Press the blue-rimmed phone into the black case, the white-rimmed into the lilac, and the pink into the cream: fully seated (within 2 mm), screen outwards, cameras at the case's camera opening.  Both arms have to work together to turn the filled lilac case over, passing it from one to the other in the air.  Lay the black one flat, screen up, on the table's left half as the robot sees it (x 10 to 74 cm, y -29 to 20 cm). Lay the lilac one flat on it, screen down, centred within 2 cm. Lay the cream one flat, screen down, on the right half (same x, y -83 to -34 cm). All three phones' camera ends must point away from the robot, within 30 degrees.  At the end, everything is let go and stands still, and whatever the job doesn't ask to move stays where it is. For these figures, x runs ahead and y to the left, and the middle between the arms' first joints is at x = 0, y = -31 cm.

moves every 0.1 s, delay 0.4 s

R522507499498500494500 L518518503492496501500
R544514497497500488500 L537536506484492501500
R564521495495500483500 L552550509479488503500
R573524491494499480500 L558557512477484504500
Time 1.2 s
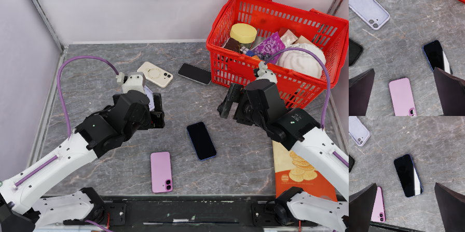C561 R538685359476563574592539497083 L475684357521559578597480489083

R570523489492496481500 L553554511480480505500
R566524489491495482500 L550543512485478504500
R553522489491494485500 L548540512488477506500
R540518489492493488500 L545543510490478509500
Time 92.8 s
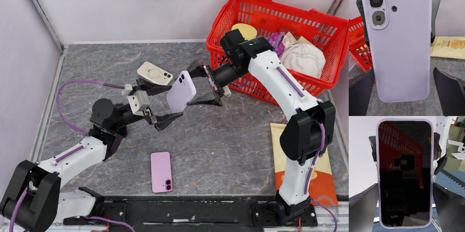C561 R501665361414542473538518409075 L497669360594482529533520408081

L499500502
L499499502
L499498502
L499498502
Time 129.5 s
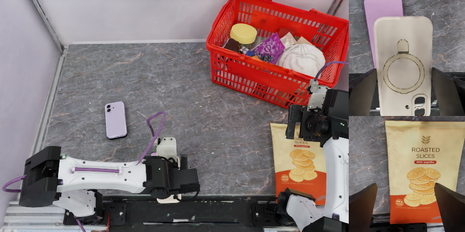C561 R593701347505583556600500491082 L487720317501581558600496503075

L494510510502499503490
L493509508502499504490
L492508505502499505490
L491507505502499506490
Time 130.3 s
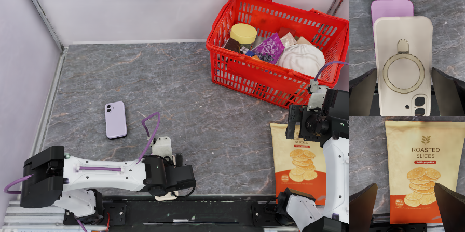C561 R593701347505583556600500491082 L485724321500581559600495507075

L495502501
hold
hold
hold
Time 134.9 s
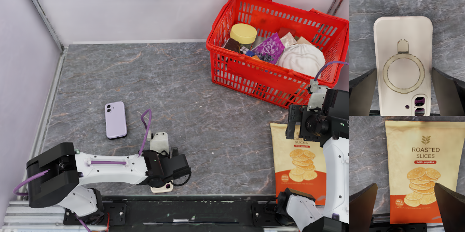C561 R593701347505583556600500491082 L481733330496580560600500508075

hold
L499502500500500502490
L498505499500500503490
L498505499
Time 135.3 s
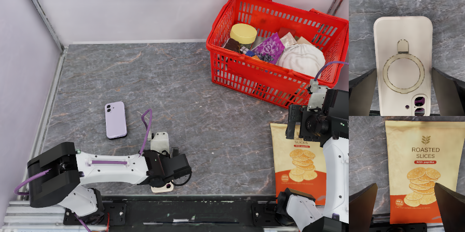C561 R593701347505583556600500491082 L481734330495580560600500508075

L497506499500500503490
L497506499500500503490
L497506499
L498504500
L498503500
L498503499
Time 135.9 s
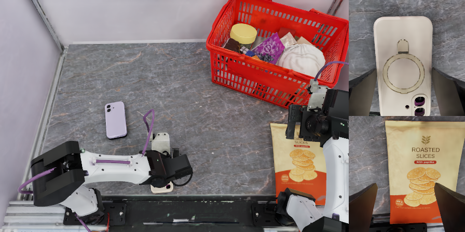C561 R593701347505583556600500491082 L480735329493580559600503508075

L497503499
L497503499
L497503499
L497503499
L497503499
L497503499
L497503499
L497502499
L497502499
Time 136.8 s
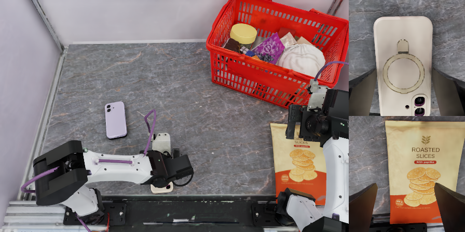C561 R593701347505583556600500491082 L480736330492580559600504508075

L497502499
L497502499
L498502499
L498505497
L498505497
L498504498
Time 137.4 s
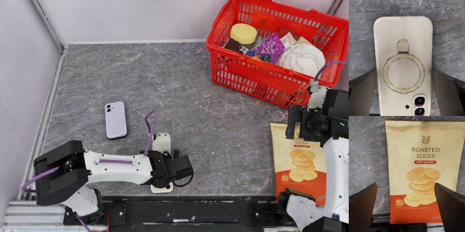C561 R593701347505583556600500491082 L480736330492580560600504508075

L498504498
L497515494
L496517493
L496519492
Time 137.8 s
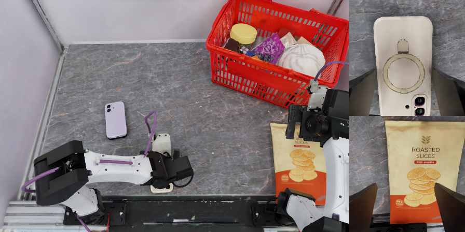C561 R593701347505583556600500491082 L480736330492579561600504507075

L497518492496500500490
L497518492495500500490
L497519491494500500490
L497519491494500501490
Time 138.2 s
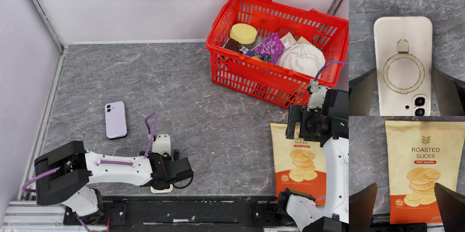C561 R593701347505583556600500491082 L480736330492577563600504508075

L497519491494500501490
L498519490494500501490
L497520490493501501490
L500500500500500500490
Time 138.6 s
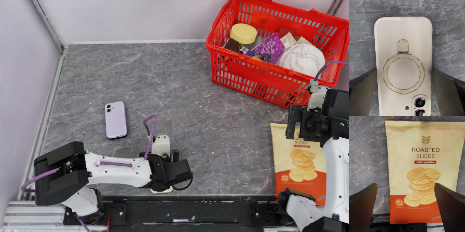C561 R593701347505583556600500491082 L480737330493577564600502508075

hold
L500500499
L497502498
L497501498
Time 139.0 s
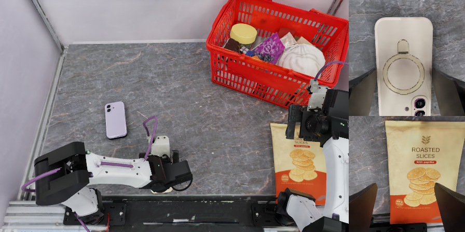C561 R593701347505583556600500491082 L480737330493576565600502509075

L498500497
L498499498
L498498497
L498497498
L498497497
L498497498
L498497498
L498497498
L498497498
L498497497
L498497498
L498497498
L498497498
L498497498
L498497498
L498498498
L498498498
L499498498
L500498499
L502498500
L503498501
L504498501
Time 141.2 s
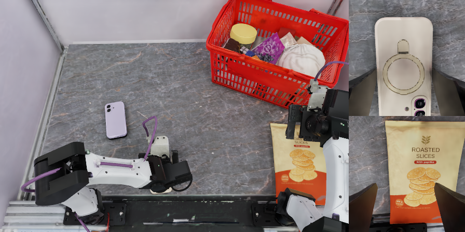C561 R593701347505583556600500491082 L479737329491576564600503509075

L505498501
L505498501
L505499502
L504499502
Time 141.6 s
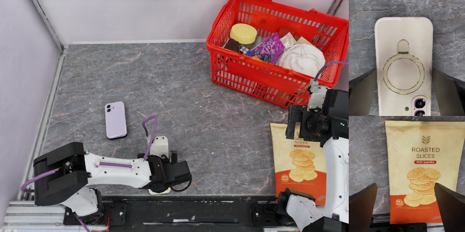C561 R593701347505583556600500491082 L478737329491577563599504509075

L505499502
L505499502
L505499502
L504499502
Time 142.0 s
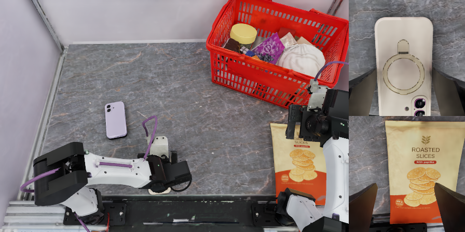C561 R593701347505583556600500491082 L478737329490577563599505509075

L504499501
L503500501
L503501500
L503500501
L503500501
L502506499
L502508498
L501509498
L497511498
L494512497
L492513497
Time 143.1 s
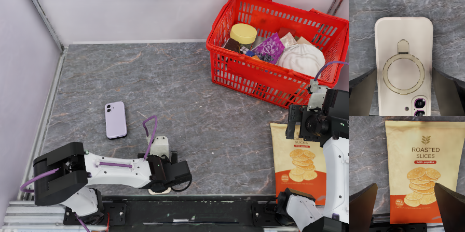C561 R593701347505583556600500491082 L479737329492577564600503508075

L492516496
L492518495
L492521494
L491524493
